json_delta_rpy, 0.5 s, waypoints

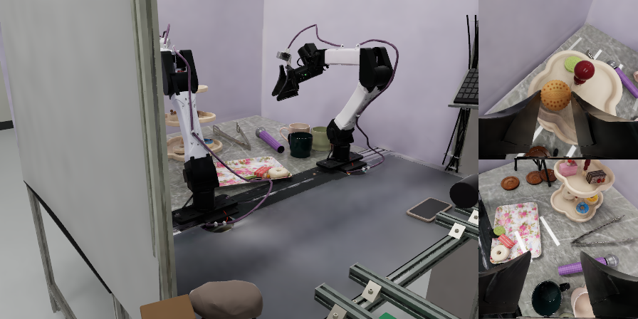R 251 -205 249, 47 81 -35, 86 -50 0, 87. L 548 96 296, 58 -75 -32, -77 -63 8, 49. Camera -881 879 583, 73 -58 -36, -62 -78 0

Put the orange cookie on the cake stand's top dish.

{"right": {"position": {"x": -0.5, "y": 0.3, "z": -0.4}, "rotation": {"roll": -0.4, "pitch": 0.1, "yaw": 0.1}, "grip": 1.00}, "left": {"position": {"x": 7.2, "y": -0.3, "z": -21.4}, "rotation": {"roll": 0.1, "pitch": 1.4, "yaw": 1.2}, "grip": 0.72}}
